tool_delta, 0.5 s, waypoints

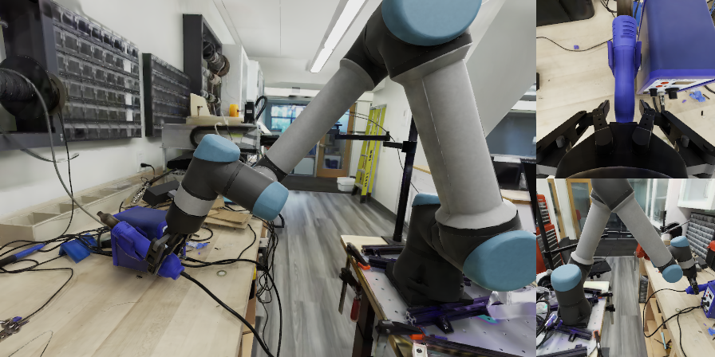R -213 298 493, -44 89 12, 27 0 96, 58. Camera 375, 1 20 98, 100 -6 0

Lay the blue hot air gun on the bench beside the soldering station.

R504500503500501500460
